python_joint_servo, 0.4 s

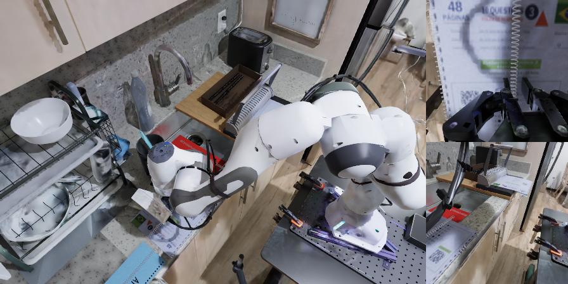R joints 56 33 -22 -104 13 136 119, 530 389 181, 4 0 -100, 100 -2 4, 24. Camera 157 654 1074, 38 -52 -77, -81 -59 0
arm.servo_j([0.986, 0.574, -0.381, -1.820, 0.229, 2.372, 2.069])
arm.gripper.move(0.024)

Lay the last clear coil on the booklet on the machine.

arm.servo_j([0.918, 0.405, -0.412, -1.973, 0.154, 2.355, 1.742])
arm.gripper.move(0.023)
